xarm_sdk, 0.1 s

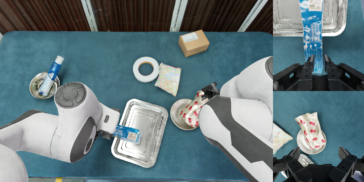R 393 -268 171, 7 6 -100, -87 -49 -9, 85. L 348 121 93, -2 -3 -100, -95 30 1, 20. Camera 198 -21 831, 37 1 -93, 0 -100 -1
right.set_servo_cartesian([393.3, -267.9, 171.0, -174.9, 1.2, -60.4])
right.set_gripper_position(850)
left.set_servo_cartesian([348.1, 121.1, 93.1, 179.3, -1.7, -107.4])
left.set_gripper_position(205)

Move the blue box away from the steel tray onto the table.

right.set_servo_cartesian([392.6, -267.2, 171.1, -174.7, 1.2, -60.6])
left.set_servo_cartesian([354.9, 108.1, 98.2, 179.5, -5.3, -107.6])
left.set_gripper_position(525)
